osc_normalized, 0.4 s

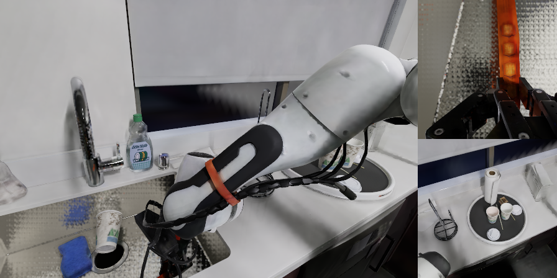R 482 509 -102, -13 30 -95, 94 34 -2, 18. Camera 125 554 450, 85 -35 -40, -37 -93 5

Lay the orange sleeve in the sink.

[0.002, 0.003, -0.078, -0.006, 0.002, -0.003, 0.99]
